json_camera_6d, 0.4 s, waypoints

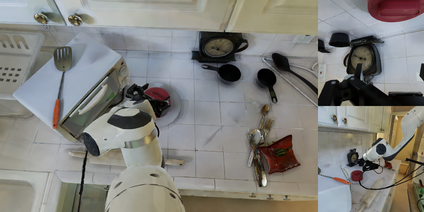R -3 -50 793, 48 -41 77, -83 -51 24, 87. Camera 887, -1 -41 -91
{"arm": {"position": [-0.003, -0.050, 0.793], "rotation": [-0.299, 0.752, 0.587, -0.826, -0.513, 0.236], "gripper": 0.087}}

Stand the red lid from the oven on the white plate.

{"arm": {"position": [-0.003, -0.049, 0.788], "rotation": [-0.303, 0.755, 0.581, -0.826, -0.512, 0.235], "gripper": 0.087}}
